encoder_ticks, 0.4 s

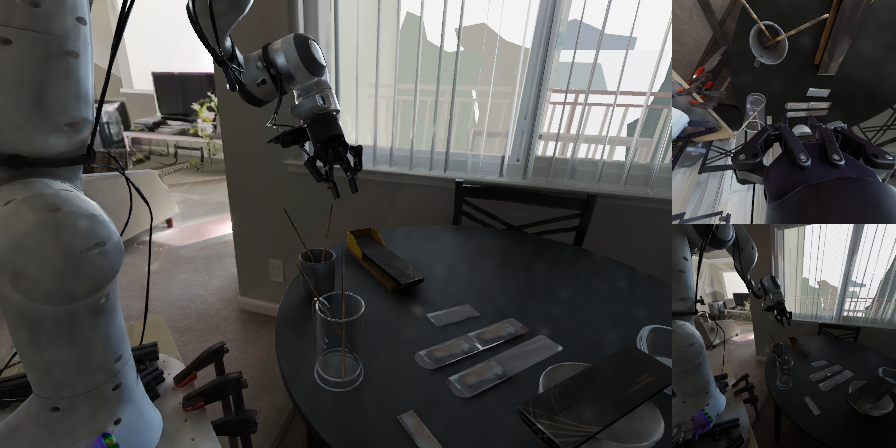R joints 14 11 16 -111 -31 107 141, 526 165 289, 5 -48 -88, 99 -10 11, 43. Camera 52 -504 562, 51 76 -39, 83 -56 1
2205,2178,2228,780,1695,3262,3651,43

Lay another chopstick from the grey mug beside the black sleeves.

2228,2192,2250,772,1643,3296,3500,42
